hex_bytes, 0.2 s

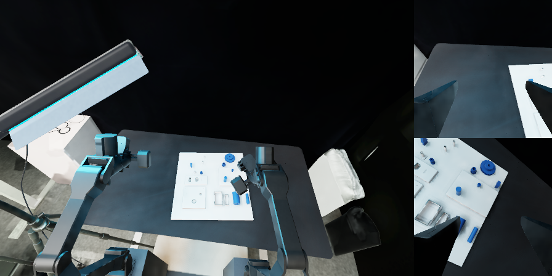R 188 651 370, -4 83 56, 85 -26 45, 75. L -290 573 419, 5 63 78, 100 0 -6, 86. Camera 861, 1 75 66, 100 -1 0

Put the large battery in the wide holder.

7D97D683883F7BE77D1D3800800800800800800002
